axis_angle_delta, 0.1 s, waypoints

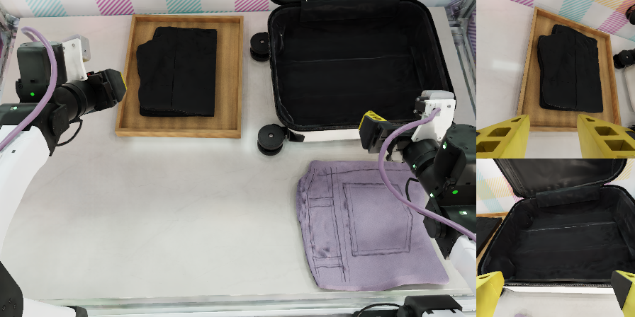R 350 -281 195, 92 15 -37, 9 -98 -16, 93. L 448 249 180, 69 -24 -68, 1 -94 34, 40. Camera -7 10 870, 39 -1 -92, -3 -100 -1

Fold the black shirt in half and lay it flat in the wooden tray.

done
